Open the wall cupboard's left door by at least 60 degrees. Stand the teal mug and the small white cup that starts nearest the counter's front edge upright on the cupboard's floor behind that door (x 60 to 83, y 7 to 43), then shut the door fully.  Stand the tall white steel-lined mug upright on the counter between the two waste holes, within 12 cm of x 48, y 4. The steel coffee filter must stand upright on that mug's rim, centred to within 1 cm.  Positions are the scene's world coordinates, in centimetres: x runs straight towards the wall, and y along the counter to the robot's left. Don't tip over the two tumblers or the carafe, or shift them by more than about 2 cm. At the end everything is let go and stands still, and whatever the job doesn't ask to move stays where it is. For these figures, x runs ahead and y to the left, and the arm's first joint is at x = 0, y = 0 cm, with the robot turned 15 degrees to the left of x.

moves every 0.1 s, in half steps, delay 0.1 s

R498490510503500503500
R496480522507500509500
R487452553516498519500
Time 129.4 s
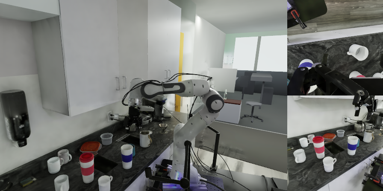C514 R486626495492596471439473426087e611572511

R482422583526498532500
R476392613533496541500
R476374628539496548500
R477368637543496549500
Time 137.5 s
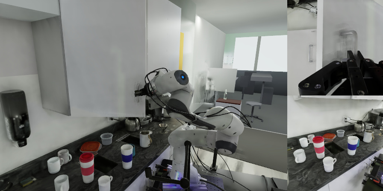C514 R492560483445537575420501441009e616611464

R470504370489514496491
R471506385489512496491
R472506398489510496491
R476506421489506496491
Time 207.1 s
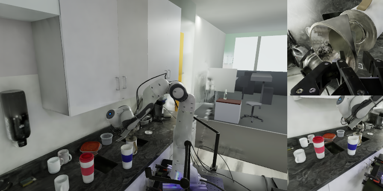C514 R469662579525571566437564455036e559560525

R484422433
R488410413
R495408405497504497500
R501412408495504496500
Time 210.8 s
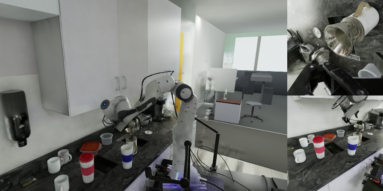C514 R467640558526571566437564456070e564560522

done
